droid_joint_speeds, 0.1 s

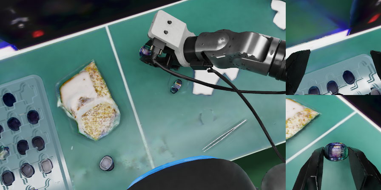R joints -69 -65 68 -9 82 22 6, 321 -51 60, 42 66 -62, 79 -60 -10, 31. L joints -39 60 13 4 -19 66 -46, 359 279 108, 73 -30 -61, -36 -93 3, 82. Camera 114 28 661, 20 -7 -98, -32 -95 0

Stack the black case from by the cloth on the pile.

[-0.88, 0.68, 0.81, -0.52, -0.65, -0.10, 0.62, 0.75, 0.00, 0.00, 0.00, 0.00, 0.00, 0.00, 0.00, 0.00]
